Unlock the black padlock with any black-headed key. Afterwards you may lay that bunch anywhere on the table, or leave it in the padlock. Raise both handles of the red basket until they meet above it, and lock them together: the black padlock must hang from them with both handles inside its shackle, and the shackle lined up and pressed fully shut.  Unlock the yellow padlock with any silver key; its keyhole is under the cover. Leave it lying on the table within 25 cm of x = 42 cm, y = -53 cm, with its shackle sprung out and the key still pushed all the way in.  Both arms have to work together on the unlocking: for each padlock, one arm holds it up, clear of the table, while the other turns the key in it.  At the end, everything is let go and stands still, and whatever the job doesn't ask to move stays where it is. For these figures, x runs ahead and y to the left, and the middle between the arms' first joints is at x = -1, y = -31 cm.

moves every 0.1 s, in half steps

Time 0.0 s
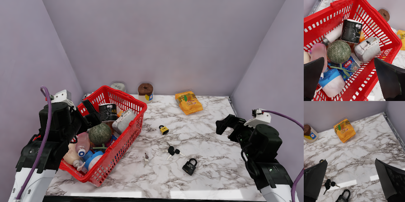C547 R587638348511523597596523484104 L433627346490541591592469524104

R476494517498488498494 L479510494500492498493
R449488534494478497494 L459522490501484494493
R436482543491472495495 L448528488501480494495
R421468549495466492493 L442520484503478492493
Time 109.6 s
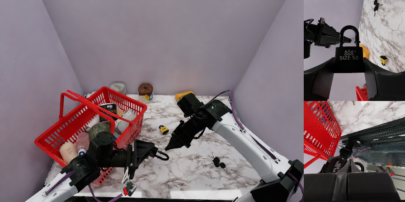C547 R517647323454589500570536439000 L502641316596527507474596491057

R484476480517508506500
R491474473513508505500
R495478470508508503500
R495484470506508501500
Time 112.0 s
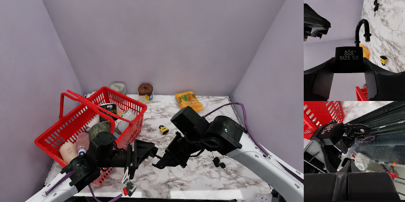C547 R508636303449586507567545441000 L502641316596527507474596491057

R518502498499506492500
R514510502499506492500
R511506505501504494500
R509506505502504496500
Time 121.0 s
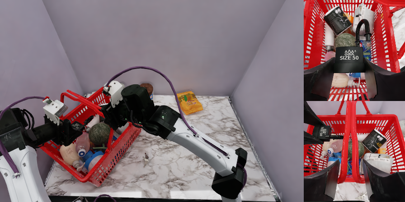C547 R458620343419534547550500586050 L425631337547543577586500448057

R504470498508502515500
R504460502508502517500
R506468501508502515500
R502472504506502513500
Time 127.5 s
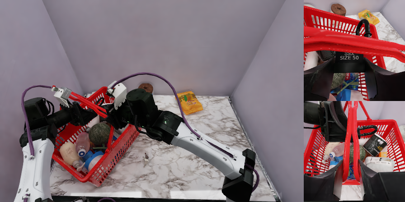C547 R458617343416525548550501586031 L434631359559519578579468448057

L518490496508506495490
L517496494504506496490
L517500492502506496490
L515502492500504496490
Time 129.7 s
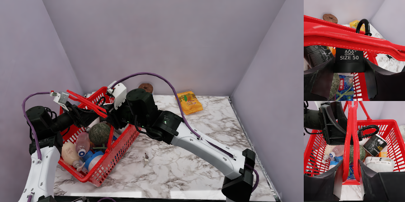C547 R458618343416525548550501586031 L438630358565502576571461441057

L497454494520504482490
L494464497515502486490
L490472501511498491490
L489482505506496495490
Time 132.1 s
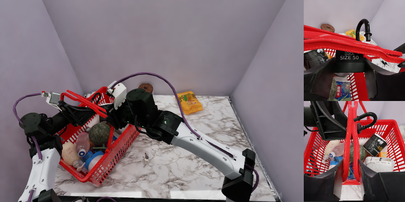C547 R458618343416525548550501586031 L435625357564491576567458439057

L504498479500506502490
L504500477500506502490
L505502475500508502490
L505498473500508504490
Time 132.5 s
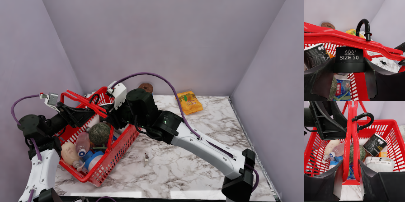C547 R458618343416525548550501586031 L434626357564492577567456440057

L507494469499508506490
L507492469497508508490
L506492467493508511490
L505496469491508513490
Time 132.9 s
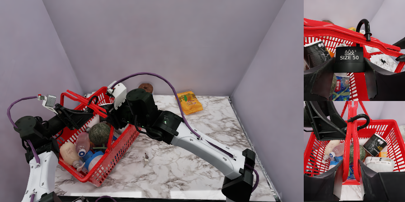C547 R458618343416525548550501586031 L433627354564494577567456441057

L503492472492506515490
L503490472492506517490
L505488471490510521490
L505486473486516524490
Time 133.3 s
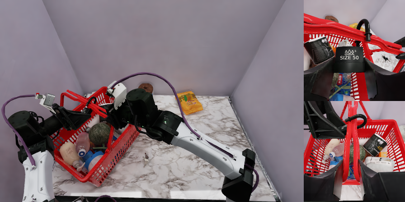C547 R458618343416525548550501586031 L431625352562502578572458444057

L505486475483522528490
L507494475479526526490
L509498473477530527490
L514498464475532527490
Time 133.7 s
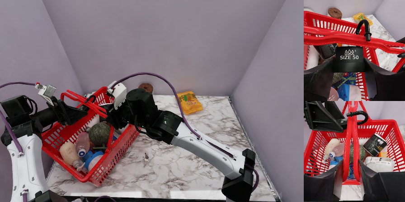C547 R458618343416525548550501586031 L427623354564518574575465444057

L520502462480528518490
L526504461483524510490
L534504458488520501490
L536498462495516494490
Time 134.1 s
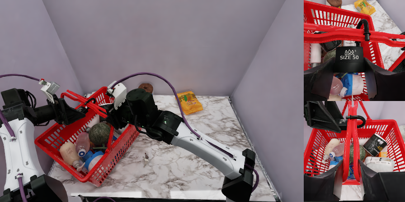C547 R458618343416525548550501586031 L426624352566530569575467442057

L533488470499512492490
L527488475499510492490
L528488477499510490490
L528488477499510490490
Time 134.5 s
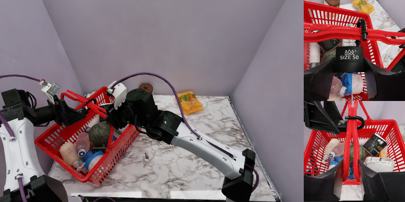C547 R458618343416525548550501586031 L427624351568530567574468440057

L524488481499508490490
L521488486499506492490
L515488490499504494490
L511488495
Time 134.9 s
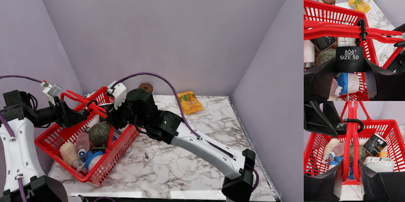C547 R458618343416525548550501586031 L429625349570529565571464440057

L506488497
L502488502
L500488502
L500490502
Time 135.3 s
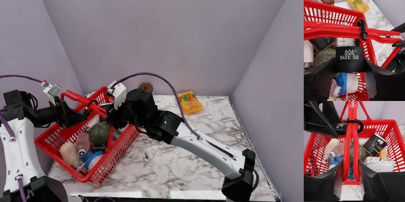C547 R458618343416525548550501586031 L430624349570529565571464440057

L500492502
L500494502
L498496502
L496498504
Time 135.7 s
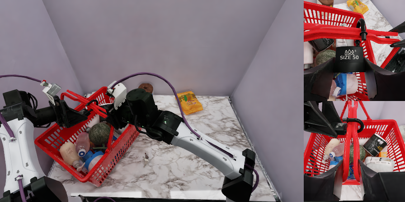C547 R458618343416525548550501586031 L430623348571528565570464439057

L496500504
L496500504
hold
hold
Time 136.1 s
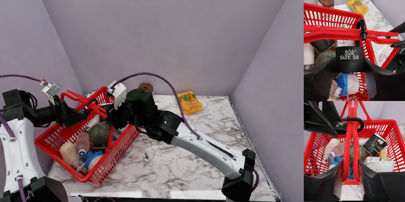C547 R458618343416525548550501586031 L430623349571528565571465438057

hold
hold
R500500500500500498519
R500502500500500498519
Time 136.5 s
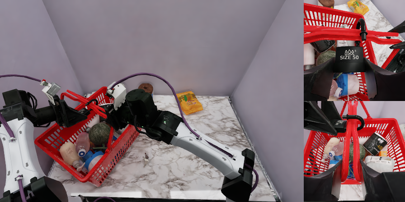C547 R458621343417529548550501586042 L430623349571528565571465438057

R500494500502502502515
R504458500507502511500
R506456499507502511500
R508456501507502511500
R506456501505502511500
R506444499505502511500
R506434499505502511500
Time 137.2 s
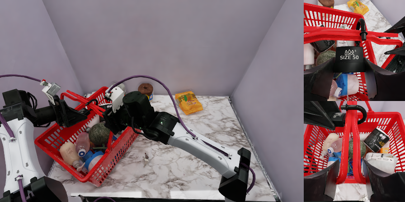C547 R458624343418532547550501586050 L430623349571528565571465438057

R506422501503500512500
R504412504502500514500
R499422512487496526505 L500502500502500504490
R500446522471492531505 L500500500507498505490
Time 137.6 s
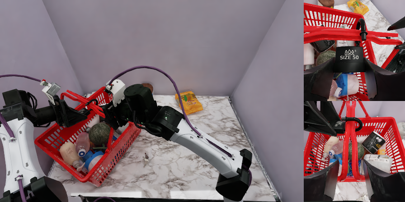C547 R460616343418530549552503586053 L430623349571528565571465438057

R503466530458488535508 L500500500509498509490
R499466528452484539505 L502500498511498513490
R496458521450482544507 L504502498511498513490
R496450519451484546500 L504504500511498513490
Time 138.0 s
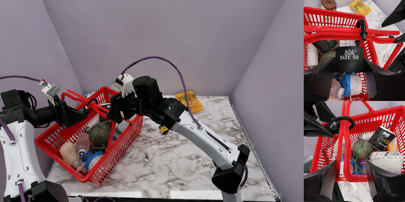C547 R461618348413532538547528584062 L430622349569527567572471437057

R501446524451486548508 L504502500512496515490
R501438528453486549505 L504502500512496515490
R493434527455488551506 L502500500514496517490
R483436524458488553500 L502500502514496517490
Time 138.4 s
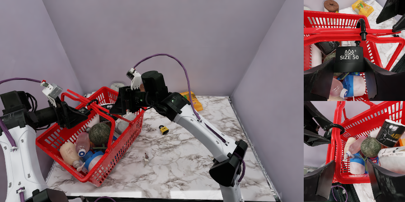C547 R464619355409529531542555572069 L431622348567527569574479436057

R460442504456482553500 L498504504509496513490
R447450492456478553500 L498504504505496510490
R440460488455476551500 L496506504503498508490
R443468490455478549500 L496506504503498506490
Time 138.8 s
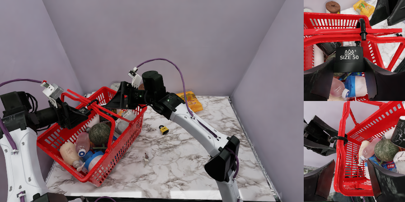C547 R458619357405519523529577557070 L431621348566527570575482436057

R445468492455478549506 L496506504503498506490
R449464492455480549506 L496506504503498506490
R455458491459480549506 L496506502
R461456490465482544500 L496506502
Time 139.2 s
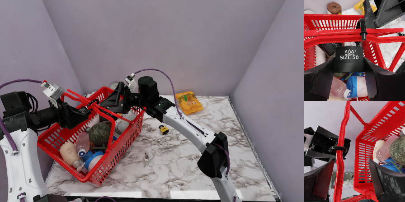C547 R451622359402509517515592536077 L431621349566527571575485436057

R468454487472482539500 L496506502
R480450486484484534500 L498506502
R486450483487486532500 L498506500
R486446481491486529500 L498506500
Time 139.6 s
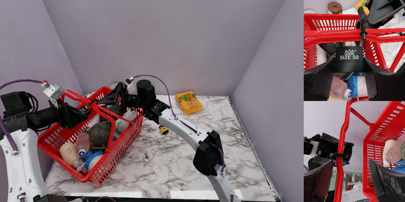C547 R447622361401502515505597523077 L431622349565527571576485436057

R486452481491486529500
R480464482489484527500
R480468480489484527500
R485462477494486523500
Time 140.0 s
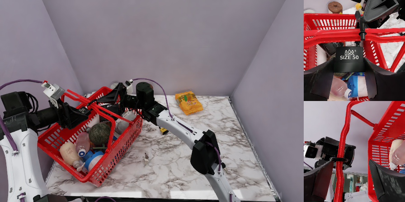C547 R445624362401498515500599513077 L430622349565527571576485437057

R491450473502486522500
R497442470506488519500
R497444470510488519500
R497446470510488517500
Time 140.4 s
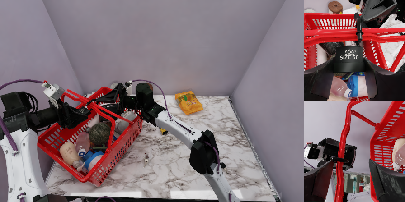C547 R445624362401496514497599510077 L430622349565528571576485437057

R497450472512488517500
R497454474512490515500
R500464480509492511500
R501478490507496507500
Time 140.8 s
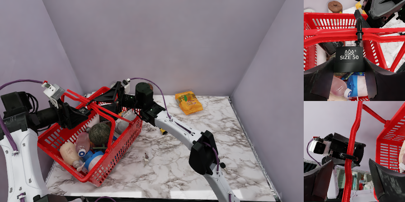C547 R444618358401489509491599514077 L430622349565528571576485437057

R502492500
R502498504
R501504506
R501508506
